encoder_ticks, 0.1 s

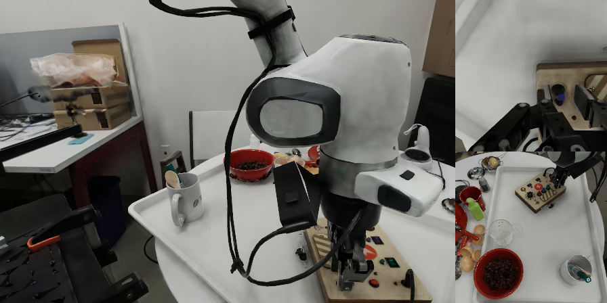R joints 1 47 -22 -120 49 160 -14, 474 -244 54, 1 -1 -100, 73 68 0, 28. Camera 161 -367 399, 58 71 -38, 75 -65 -7
2058,2588,1793,679,2606,3868,1884,28

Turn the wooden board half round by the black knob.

2068,2569,1781,664,2597,3861,1887,29
